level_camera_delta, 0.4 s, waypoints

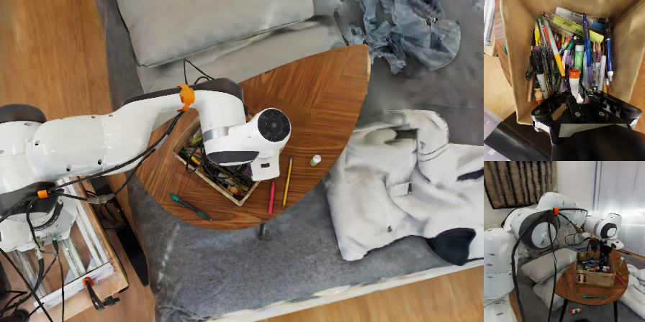R 12 1230 231, -15 99 0, 55 9 83, 19. Camera 1290, 0 98 18, 100 0 0

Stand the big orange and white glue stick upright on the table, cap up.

R499512500501499499508
